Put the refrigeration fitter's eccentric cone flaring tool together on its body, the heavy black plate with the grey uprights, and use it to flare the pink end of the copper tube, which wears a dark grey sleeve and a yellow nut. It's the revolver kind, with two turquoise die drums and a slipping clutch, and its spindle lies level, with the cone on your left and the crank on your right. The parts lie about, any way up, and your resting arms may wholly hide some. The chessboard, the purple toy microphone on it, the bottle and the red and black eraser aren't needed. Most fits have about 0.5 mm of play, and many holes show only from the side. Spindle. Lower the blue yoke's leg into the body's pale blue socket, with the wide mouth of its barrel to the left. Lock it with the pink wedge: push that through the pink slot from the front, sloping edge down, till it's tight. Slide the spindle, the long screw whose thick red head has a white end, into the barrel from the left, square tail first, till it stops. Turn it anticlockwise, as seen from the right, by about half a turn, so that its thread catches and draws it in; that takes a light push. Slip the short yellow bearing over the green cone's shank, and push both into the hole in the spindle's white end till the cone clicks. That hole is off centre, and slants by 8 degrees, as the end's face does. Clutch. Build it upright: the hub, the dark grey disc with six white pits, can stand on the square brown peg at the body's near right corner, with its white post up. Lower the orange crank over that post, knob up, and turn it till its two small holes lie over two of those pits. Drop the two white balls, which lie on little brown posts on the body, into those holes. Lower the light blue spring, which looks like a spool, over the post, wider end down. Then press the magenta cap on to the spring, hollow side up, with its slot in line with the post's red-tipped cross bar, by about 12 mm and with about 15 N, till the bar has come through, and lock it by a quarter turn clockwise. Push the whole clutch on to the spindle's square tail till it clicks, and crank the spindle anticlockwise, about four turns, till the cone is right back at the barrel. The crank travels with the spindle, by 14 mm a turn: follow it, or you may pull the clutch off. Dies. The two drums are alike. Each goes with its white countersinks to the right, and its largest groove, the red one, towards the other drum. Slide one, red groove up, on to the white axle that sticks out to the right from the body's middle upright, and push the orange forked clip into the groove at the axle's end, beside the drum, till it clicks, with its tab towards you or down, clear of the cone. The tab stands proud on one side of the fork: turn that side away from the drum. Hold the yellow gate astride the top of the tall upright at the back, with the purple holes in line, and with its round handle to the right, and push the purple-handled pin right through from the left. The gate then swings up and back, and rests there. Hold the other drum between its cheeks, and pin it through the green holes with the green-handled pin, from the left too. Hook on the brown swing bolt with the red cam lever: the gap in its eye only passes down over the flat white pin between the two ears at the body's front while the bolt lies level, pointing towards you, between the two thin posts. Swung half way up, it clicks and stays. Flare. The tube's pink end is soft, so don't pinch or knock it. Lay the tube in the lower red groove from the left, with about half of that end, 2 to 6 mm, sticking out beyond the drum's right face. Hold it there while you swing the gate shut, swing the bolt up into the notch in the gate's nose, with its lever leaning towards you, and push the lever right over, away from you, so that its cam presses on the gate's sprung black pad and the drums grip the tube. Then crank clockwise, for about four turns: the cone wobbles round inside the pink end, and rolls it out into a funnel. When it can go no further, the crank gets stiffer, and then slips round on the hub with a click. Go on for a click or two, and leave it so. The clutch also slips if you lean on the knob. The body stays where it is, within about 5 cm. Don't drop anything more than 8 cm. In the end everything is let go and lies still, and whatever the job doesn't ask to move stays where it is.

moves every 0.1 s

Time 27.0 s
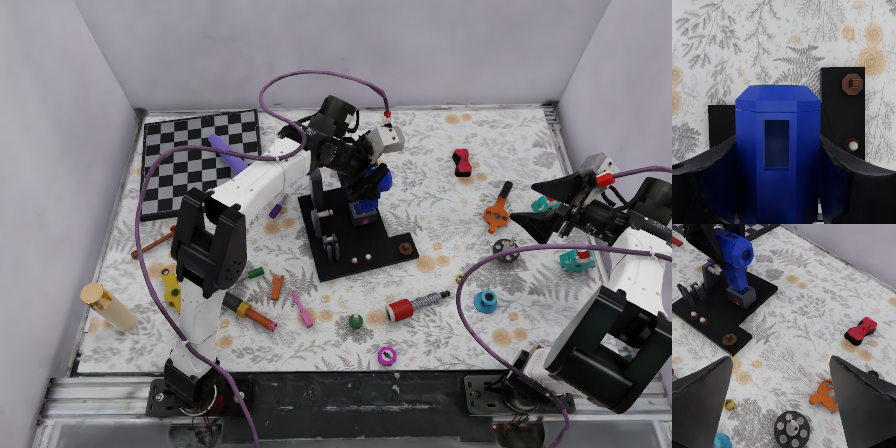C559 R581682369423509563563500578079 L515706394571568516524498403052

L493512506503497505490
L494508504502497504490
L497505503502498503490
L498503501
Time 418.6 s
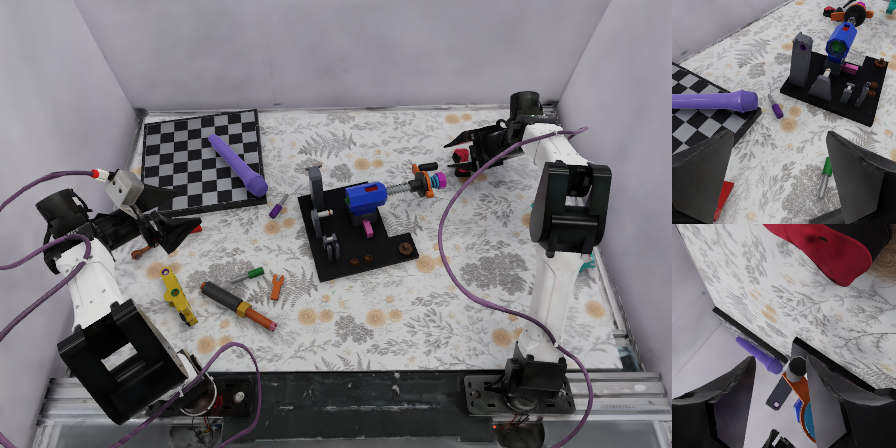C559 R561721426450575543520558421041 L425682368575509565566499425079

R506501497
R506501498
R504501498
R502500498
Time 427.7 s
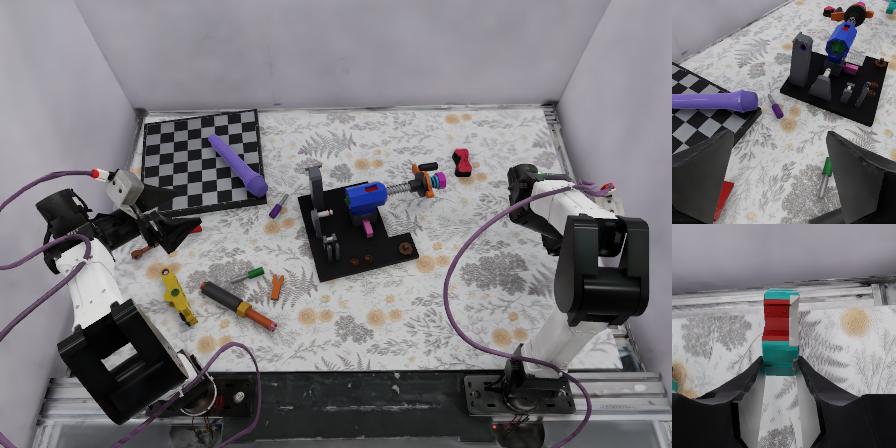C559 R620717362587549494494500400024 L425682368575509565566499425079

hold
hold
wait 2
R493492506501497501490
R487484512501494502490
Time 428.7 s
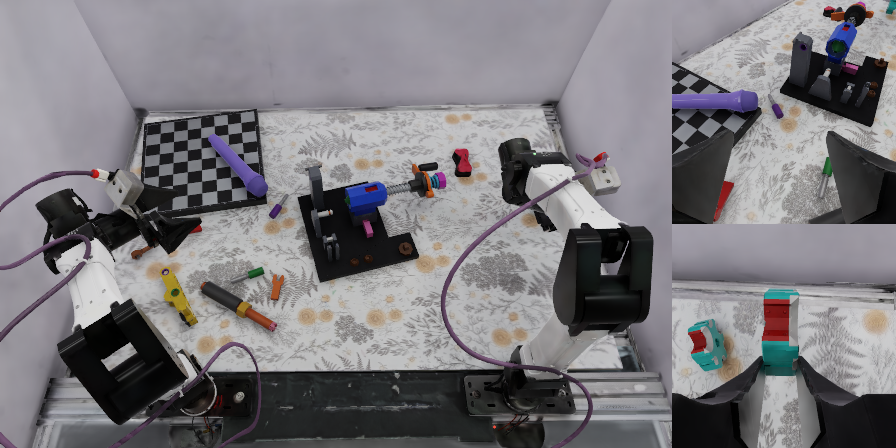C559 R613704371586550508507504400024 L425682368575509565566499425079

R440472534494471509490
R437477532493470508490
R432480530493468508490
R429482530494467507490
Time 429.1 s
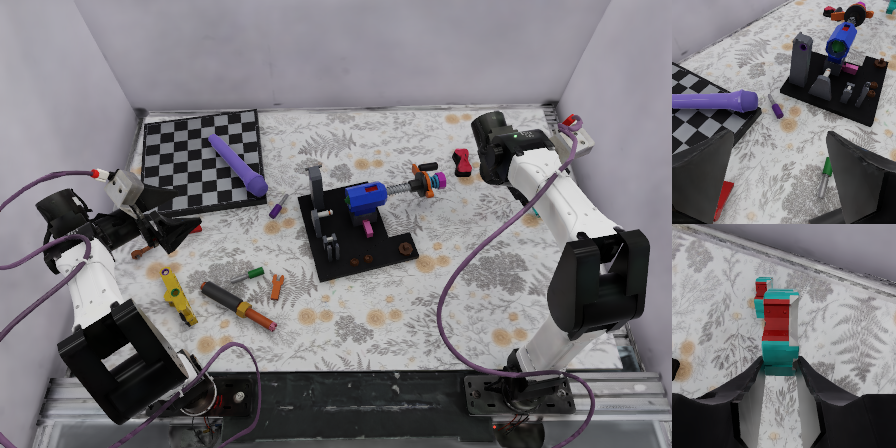C559 R596693382578555530534502406024 L425682368575509565566499425079

R426486528494466506490
R423490528495466505490
R420494527496465505490
R416498527497464505490
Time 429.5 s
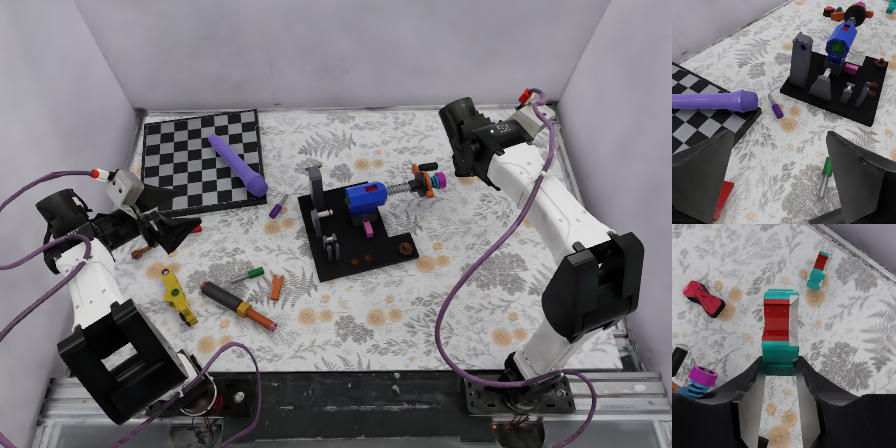C559 R574684389562558553565500424024 L425682368575509565566499425079

R413504525498464504490
R410507523499463504490
R408509520501463503490
R406510517502463504490
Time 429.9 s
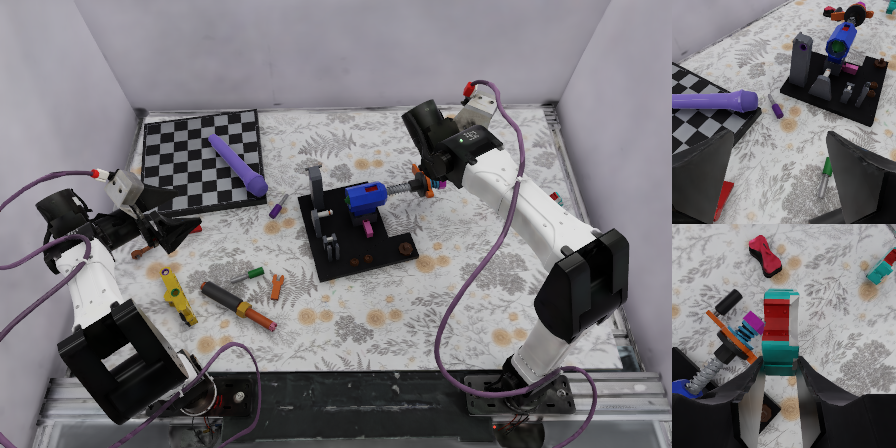C559 R552684392541560569586499450024 L425682368575509565566499425079

R405512513504463504490
R404516509505463503490
R405522503505463502490
R405527497505463501490
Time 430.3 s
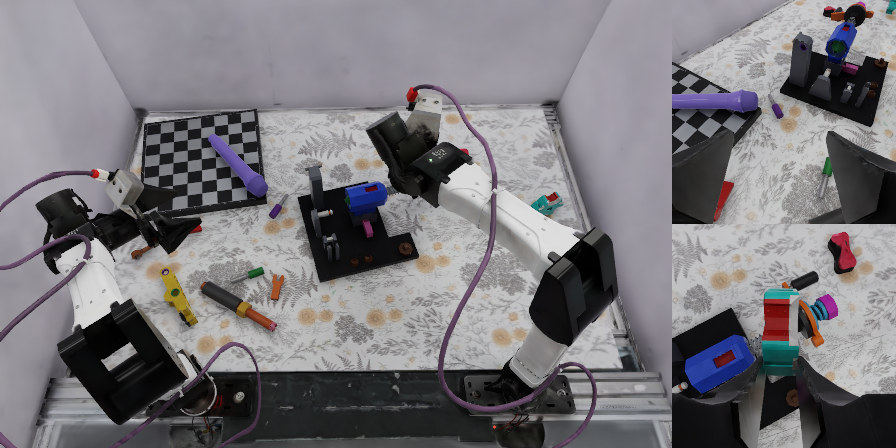C559 R529685392517557581598499480024 L425682368575509565566499425079

R406531492506463502490
R407531489507464502490
R414533488508467503490
R421534488508470504490
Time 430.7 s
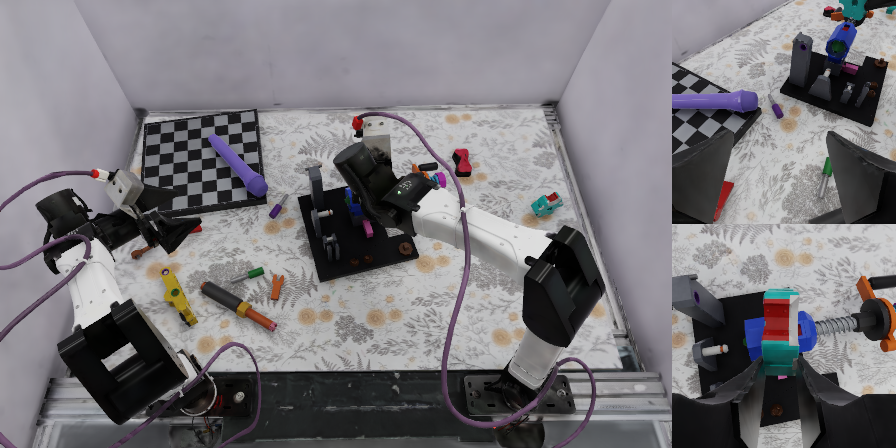C559 R508693387493553584599496510024 L425682368575509565566499425079

R441539493507478505490
R457543497505484506490
R470543501504490507490
R476541503503492507490
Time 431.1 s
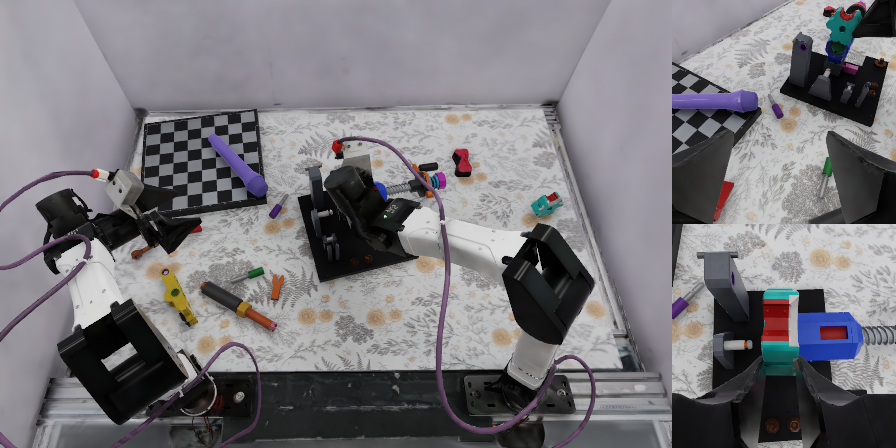C559 R500700386484549586598496521024 L425682368575509565566499425079

R480538499500493505490
R483538496497493502490
R486538493495493500490
R488538491494493499490
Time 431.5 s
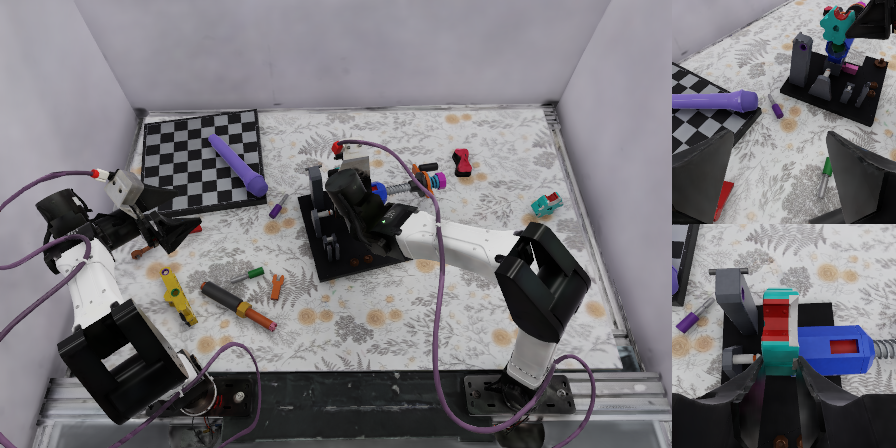C559 R498700389481543588598500521024 L425682368575509565566499425079

R489538490493493498490
R490538490493494498490
R492537490493494497490
R493528491494495498490
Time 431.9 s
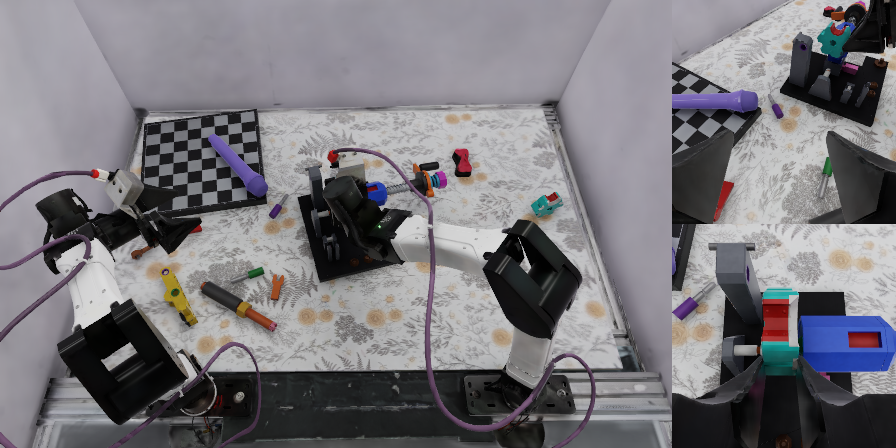C559 R496709387478547585597499525024 L425682368575509565566499425079

R496512494497497500490
R495498499
R495488503503500504490
R495486503503500505490
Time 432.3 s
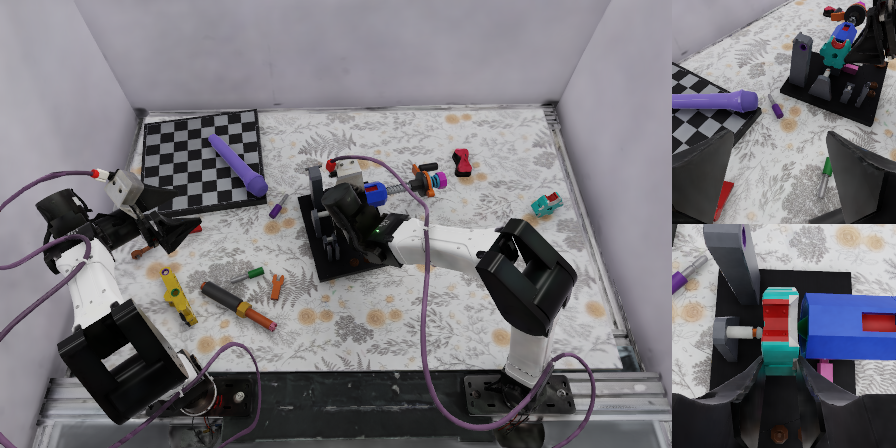C559 R497714385478552583596497527024 L425682368575509565566499425079

R495486503503501504490
R495487504503501504490
R496487503503501504490
R496487503503501504490
R497489503503501503490
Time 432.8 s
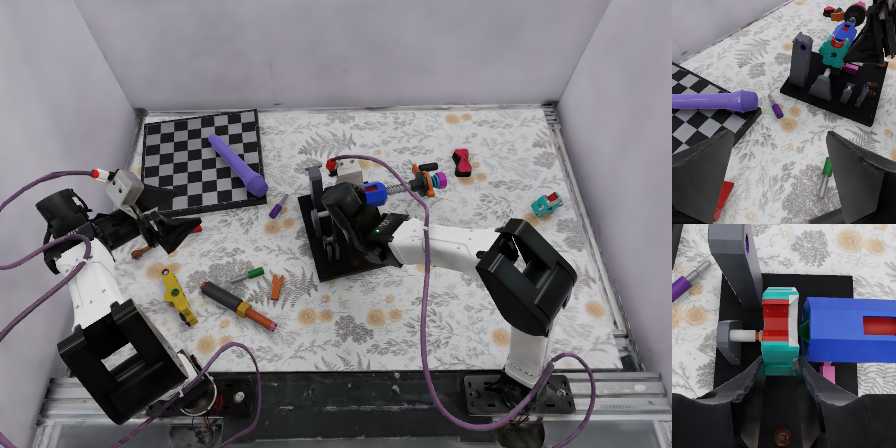C559 R496713386477550583596498527024 L425682368575509565566499425079

R498490502502500502490
R498491501
R499492501
R499493501
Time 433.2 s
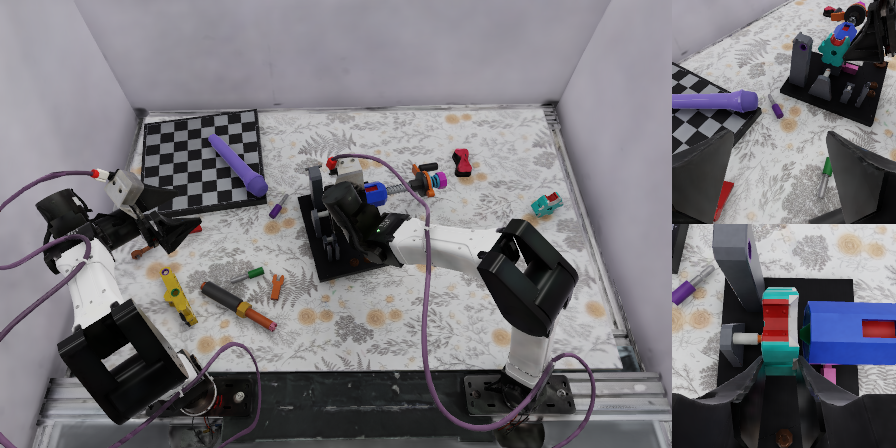C559 R496712386477549584596499527024 L425682368575509565566499425079

R499495501
R499497501
hold
hold
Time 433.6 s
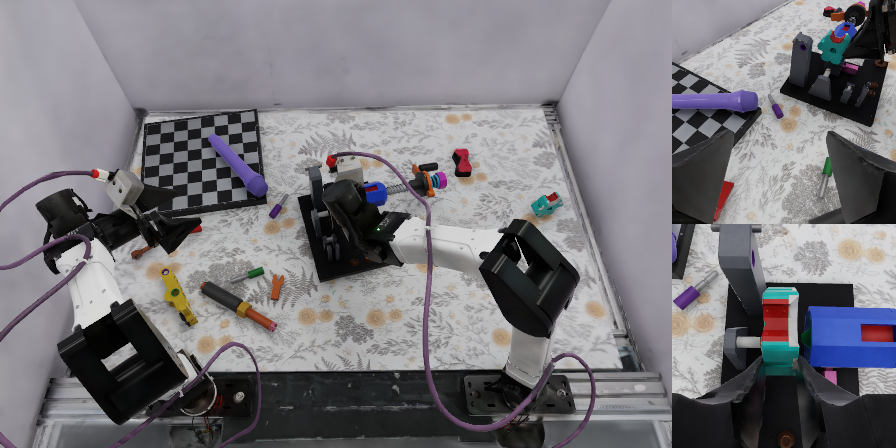C559 R495710386476548584596500527024 L425682368575509565566499425079

R501502499
R501502499
R501502499
R501502499
R502502500
R502502500
R502502500
R502508499499501499490
R503513499498502499490
R503519499
R503525499
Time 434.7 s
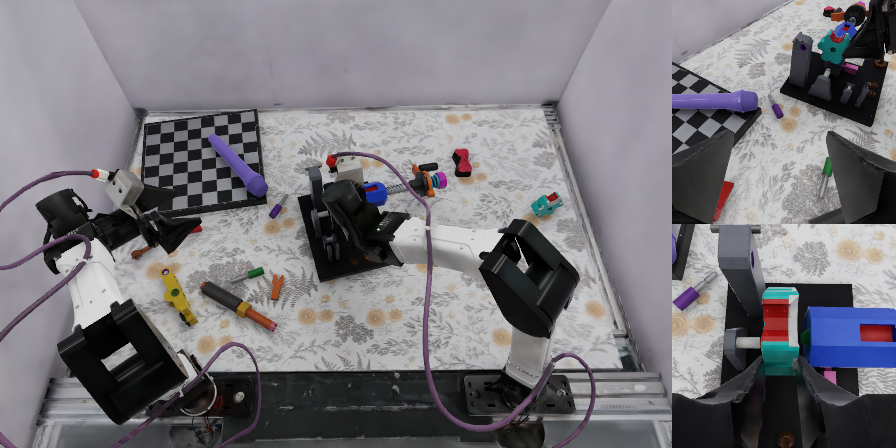C559 R495710386477548585596500527024 L425682368575509565566499425079

R502531499
R503536498497501499490
R503538498496501498490
R504538497496501497490
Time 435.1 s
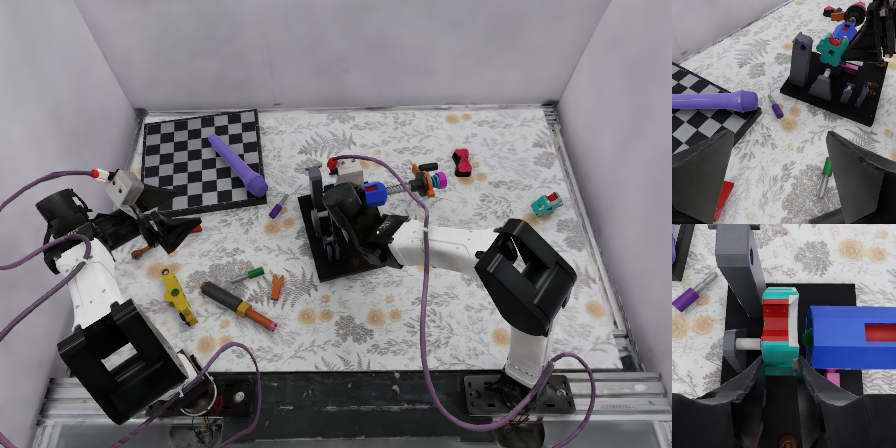C559 R495712387476547585596501526024 L425682368575509565566499425079

R503536498496501498490
R504535497497501498490
R504535497497501498490
R502535496496500497490
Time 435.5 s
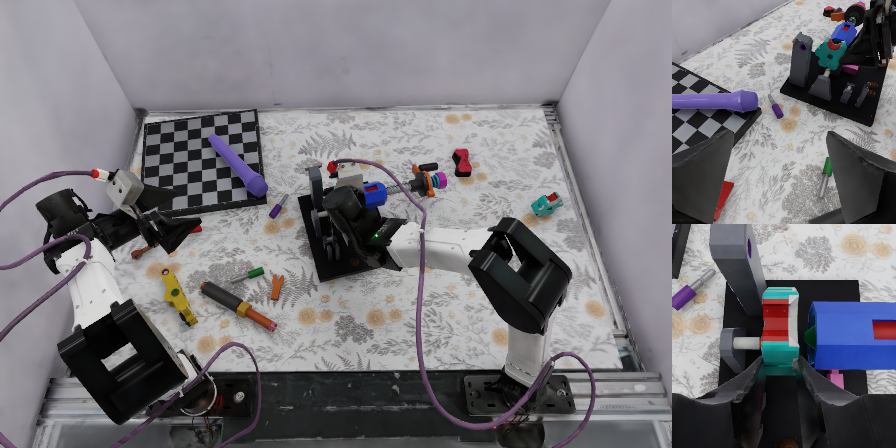C559 R495715387476547585597501526024 L425682368575509565566499425079

R500534495496500497490
R500530495497500497490
R501528495497500498490
R501526495497500498490
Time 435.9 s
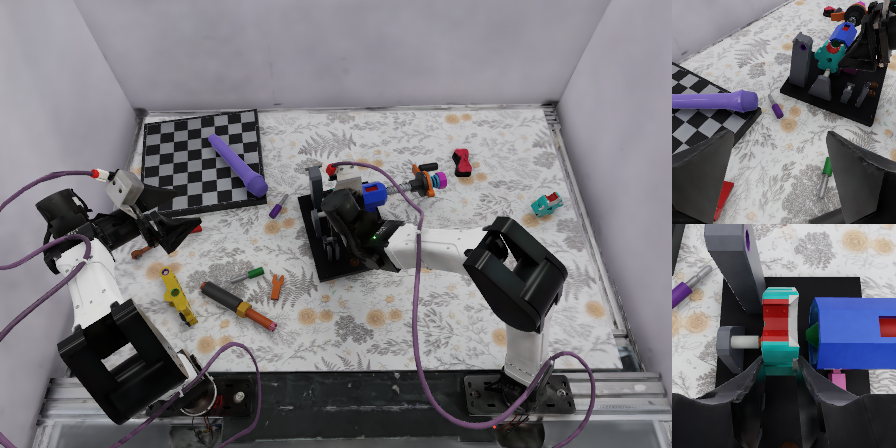C559 R495717387477547585597500526024 L425682368575509565566499425079

R501525495496499498490
R501526495496499498490
R501526495496499498490
R501524494496499498490
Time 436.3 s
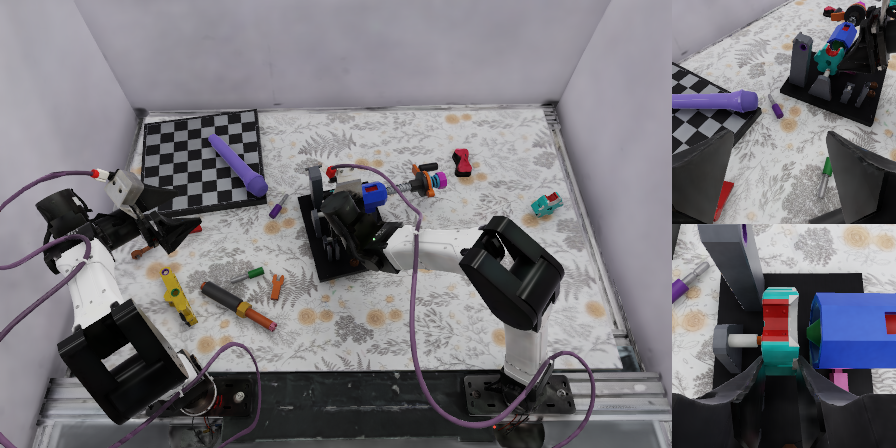C559 R495720386478548585597500525024 L425682368575509565566499425079

R501518495497499499490
R500506497
hold
R499496501
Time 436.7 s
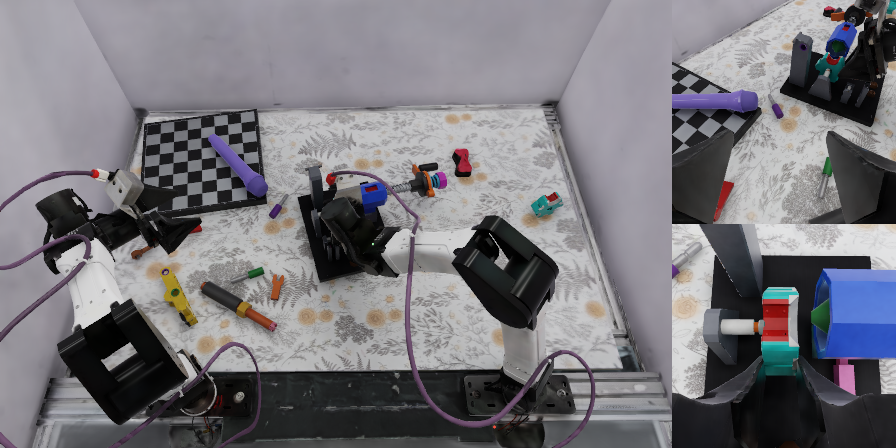C559 R495724385478550584597500526024 L425682368575509565566499425079

R500497501
R500498501
R501498501
R501498501
R501498501
R501498501
R501498501
R501498500
R502498502
R503498503500501500490
R503498503
R501498502
R501498502
R501498502
R501498502
R501498502
R501498502
R501498502
R501498501
R501498502
R501498501
R501498501
R500497501
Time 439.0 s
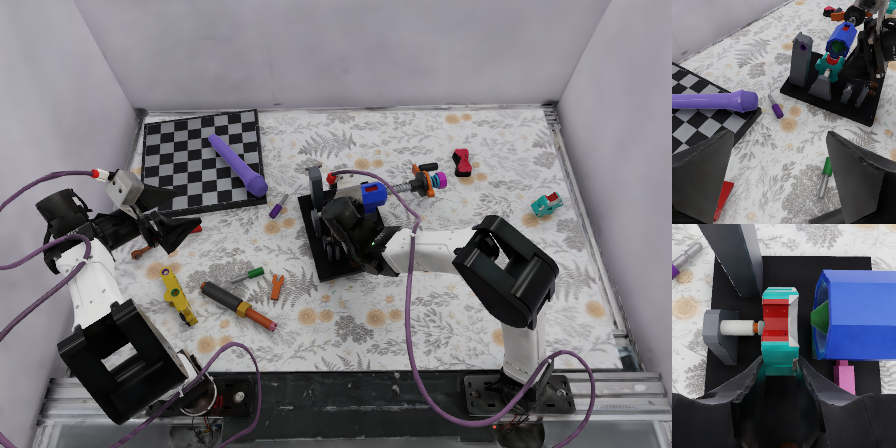C559 R495724385477550583596500526024 L425682368575509565566499425079

R500497501
R499497501
R499496501
R499496501
R499496502
R499495502501501500490
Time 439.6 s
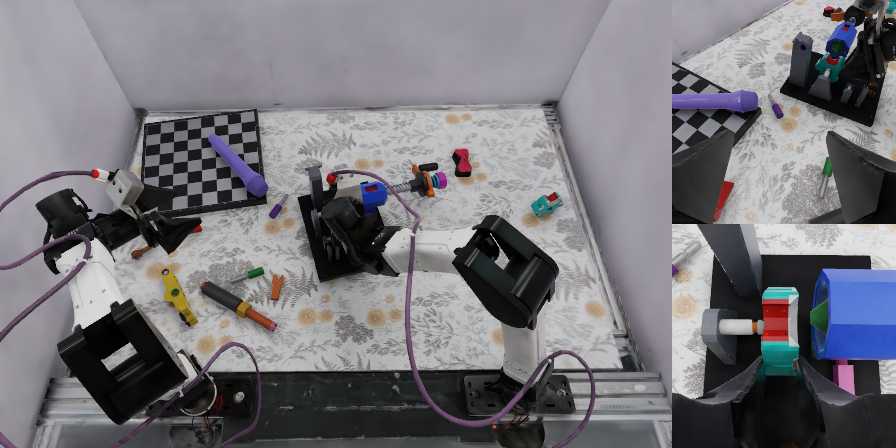C559 R495724385478551583597500526024 L425682368575509565566499425079

R499496502
R500497501
hold
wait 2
R499501498
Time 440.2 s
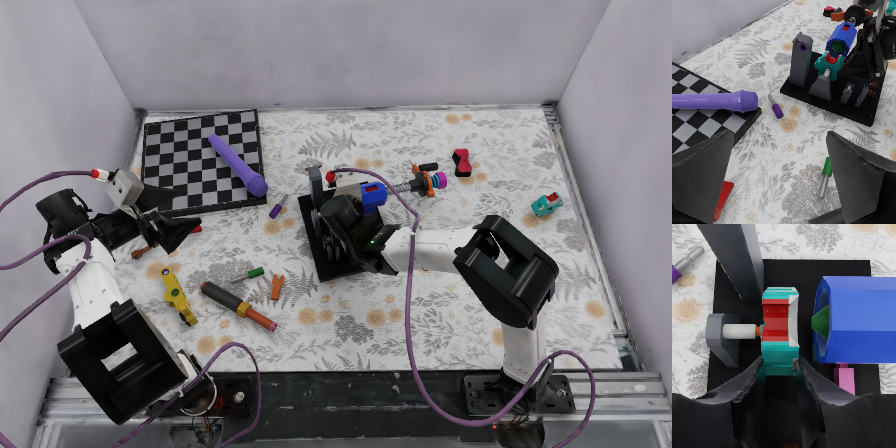C559 R495723386478550583597500526024 L425682368575509565566499425079

R497501497
R494501496500500500490
R492501496
R490501496500499501490
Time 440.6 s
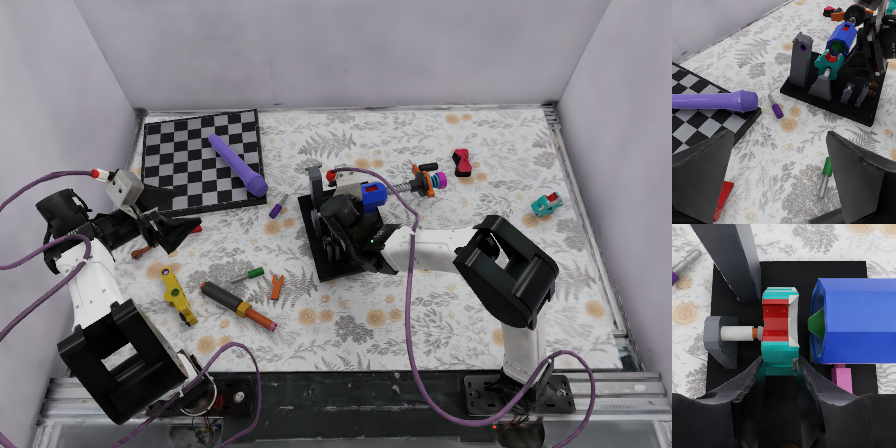C559 R495722386479550584597500525024 L425682368575509565566499425079

R487502495
R487504494
R488505494
R488506494
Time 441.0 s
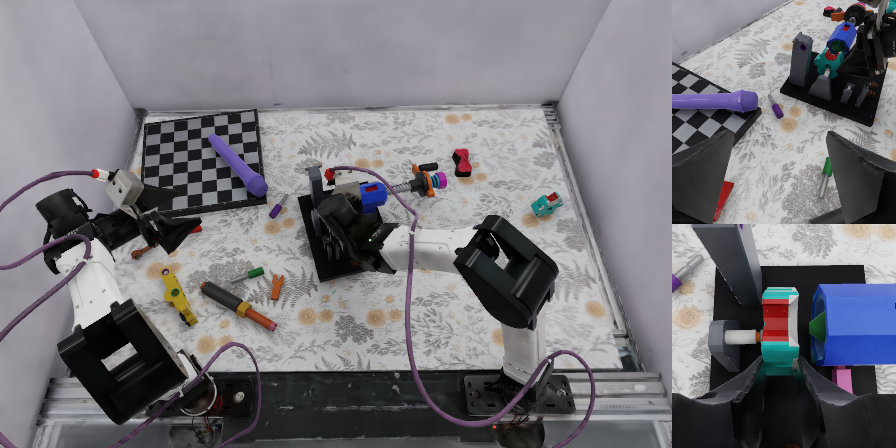C559 R495721386480549585597499524024 L425682368575509565566499425079

R488507494499497501490
R488508494498497501490
R488508494498497501490
R488507494498497501490
R489508495499497501490
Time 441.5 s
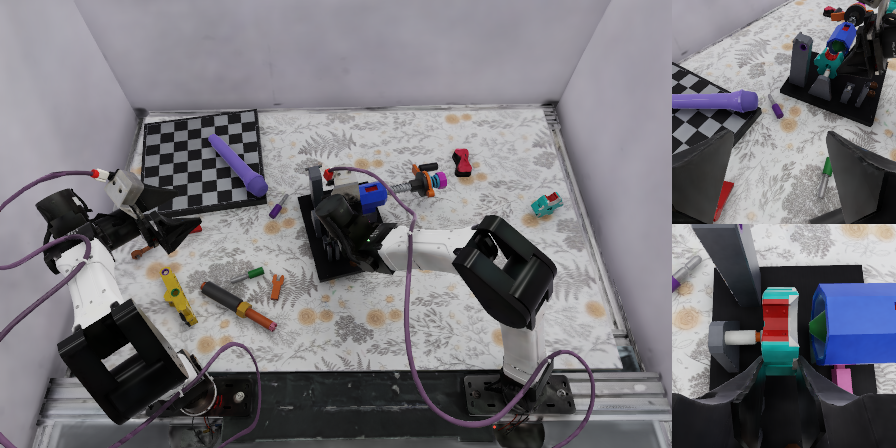C559 R495721386482549585598498522024 L425682368575509565566499425079

R490507495498497502490
R490506495498496502490
R490503495498496502490
R490501495499496502490
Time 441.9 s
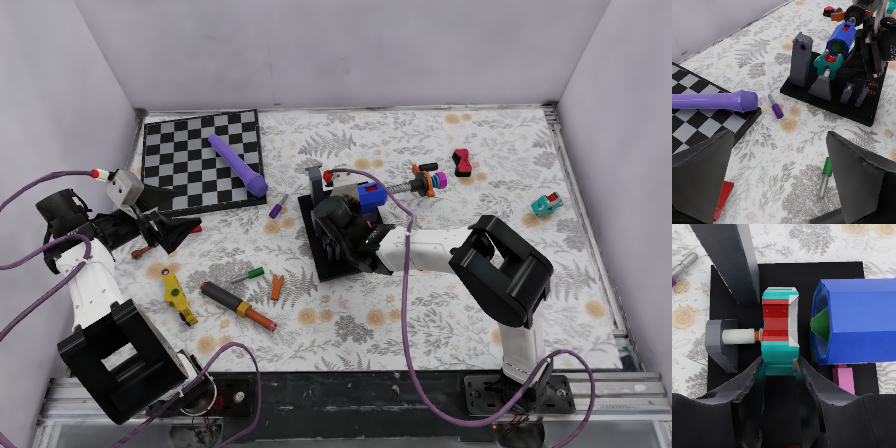C559 R495722386482549585598498522024 L425682368575509565566499425079

R491501496499496502490
R491501496499496502490
R491501496499496502490
R491501496499496502490
R491501496499496502490
R491501496499496502490
R491501496499496502490
R491501496499496502490
R491501496499496502490
R491501496499496502490
R497500499499498502490
R501500501499499501490
R503500501
R506500502
R508501502
R509501502
R509502501499497501490
R508503500499496502490
R506502498499496501490
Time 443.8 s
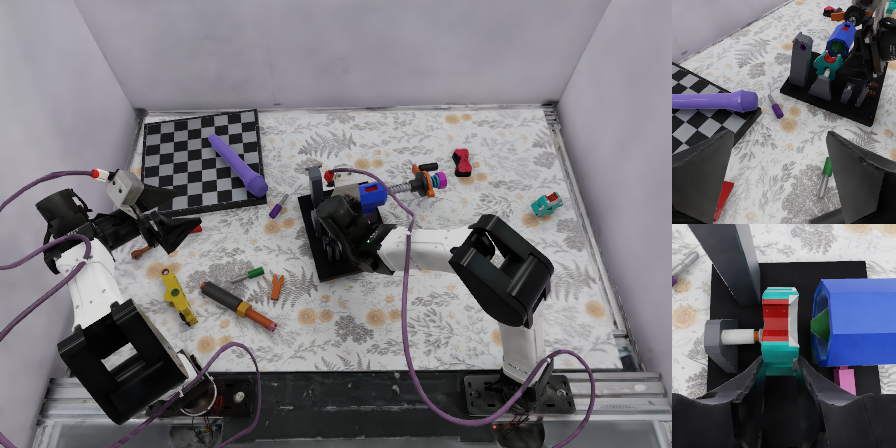C559 R495723387481550585597499523024 L425682368575509565566499425079

R503501496499497501490
R503500496
R503499496
R503500496
R503500496
R503500496
R503500496
R503500496
R503499496
R503500496
R503500496
R503500496
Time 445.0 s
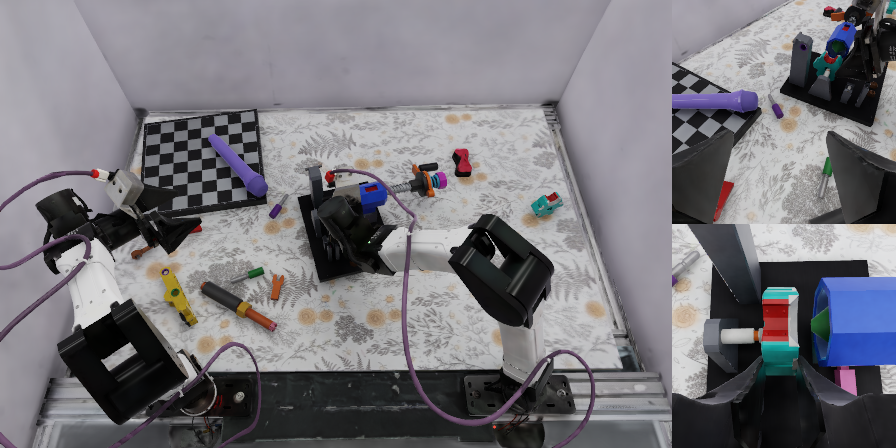C559 R495723386480550585597500523024 L425682368575509565566499425079

R503499497
R502498498
R502496499
R502496500
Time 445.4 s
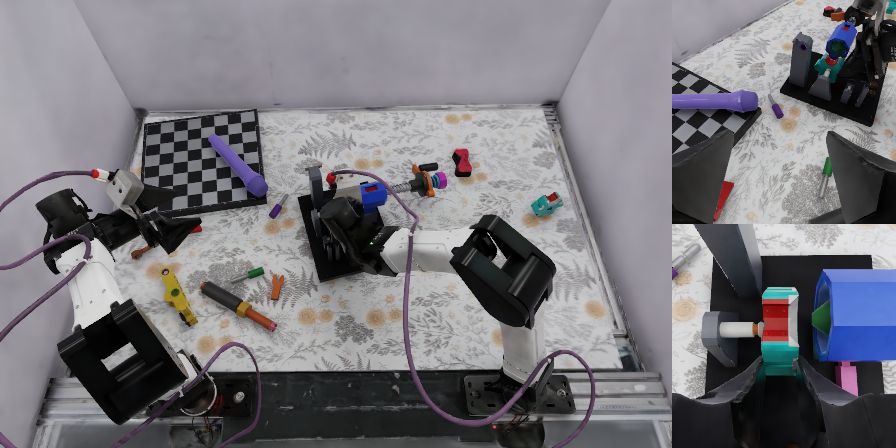C559 R495724386478551584597501525024 L425682368575509565566499425079

R502496500
R501496501
R501496501
R501496501
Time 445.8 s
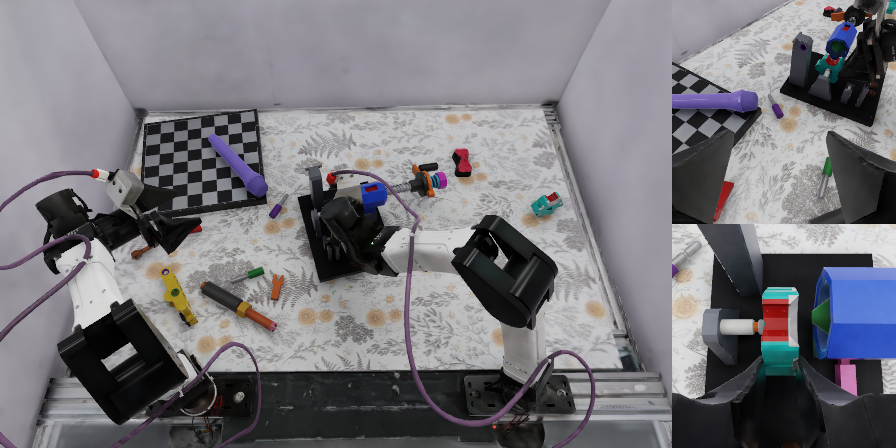C559 R495724385478551583597500526024 L425682368575509565566499425079

R501496502
R501497502
R500497502
R500497502
R500496502
R500494502
R500494502
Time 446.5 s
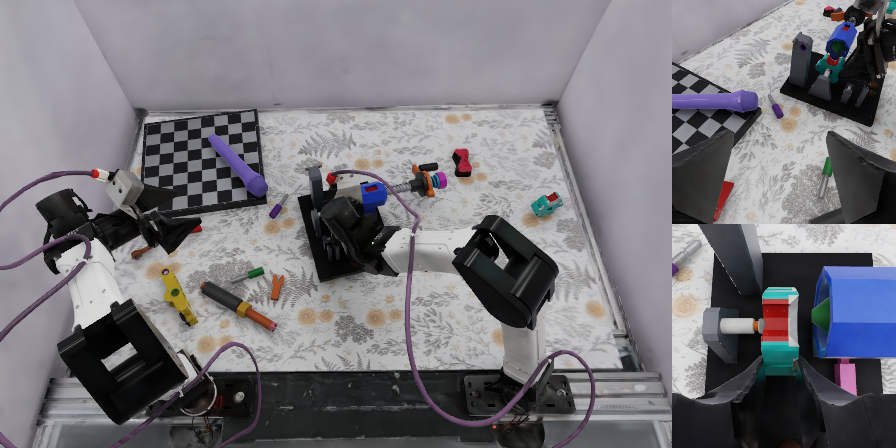C559 R495724385478551583597500526024 L425682368575509565566499425079

R500494502
R500495502
R500495503
R500496503
R500496503
R500496503
R500496503
R500496503
R500496503
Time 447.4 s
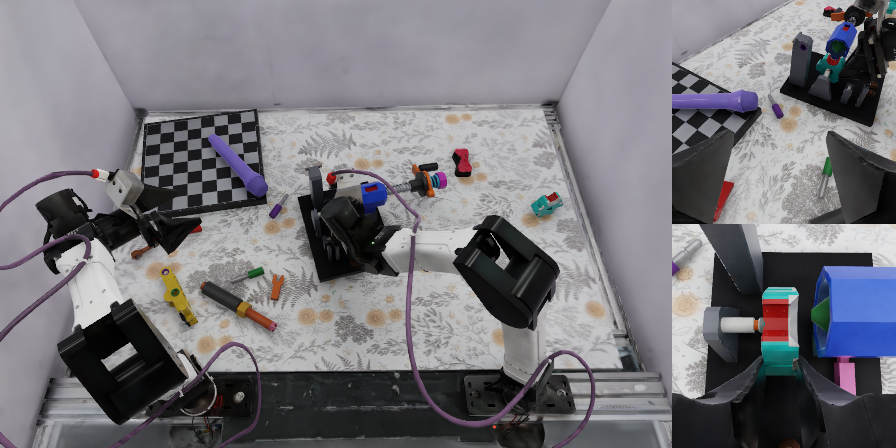C559 R495724385478552583597500526024 L425682368575509565566499425079

R500496502
R500496502
R500496503
R500497502
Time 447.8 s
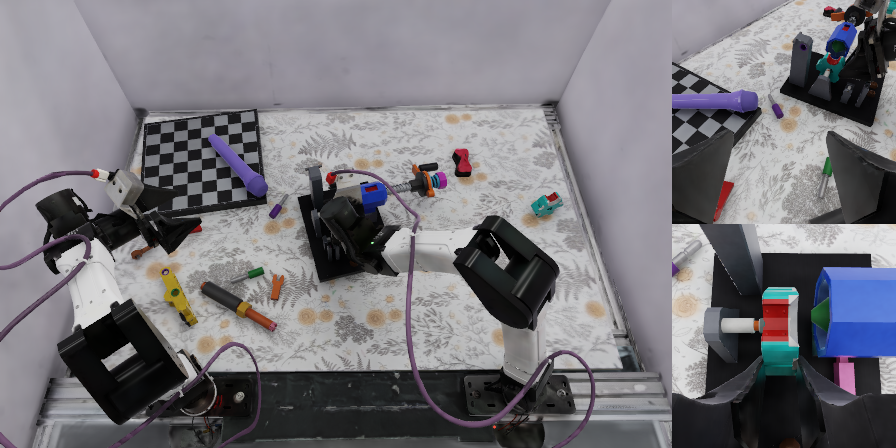C559 R495723385478551583597500526024 L425682368575509565566499425079

R500497502
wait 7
R502501502
R502502503501501500490
R502501503
R502501503
R502502502
R502502502
R501501502
R501502502
R501501502
R501502502
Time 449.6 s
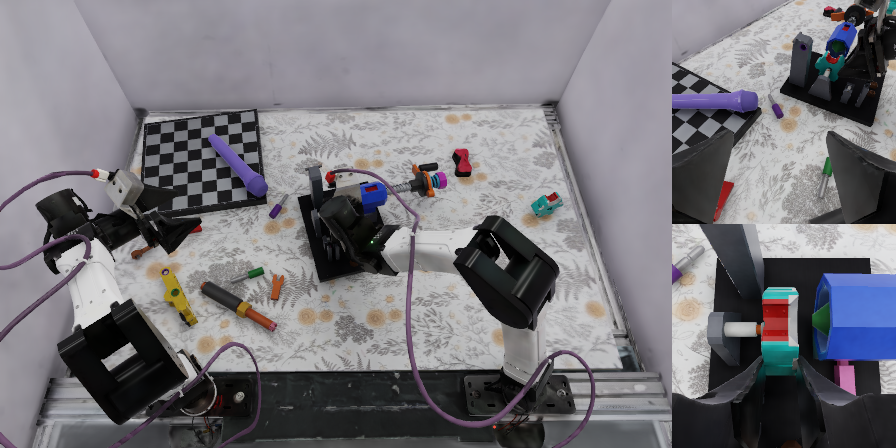C559 R495722385478550583597500526024 L425682368575509565566499425079

R501502501
R501502501
R501502501
R501502501
R501502501
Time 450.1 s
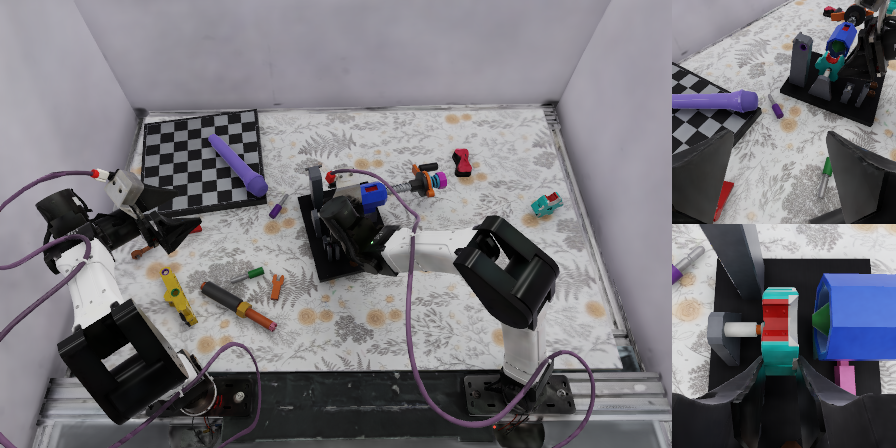C559 R495723385478550584597500526024 L425682368575509565566499425079

R502503502
R502503502
R502503502
R502503502
